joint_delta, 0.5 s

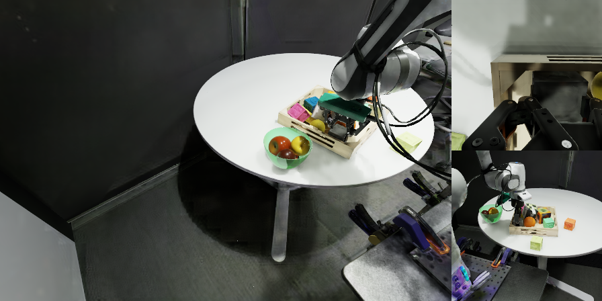R joints 12 32 -13 -131 21 160 56, 515 -36 42, 0 0 -100, 96 28 0, 49. Camera 157 529 574, 65 -26 -71, -44 -90 -8

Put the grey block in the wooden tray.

R500501500502500500500518
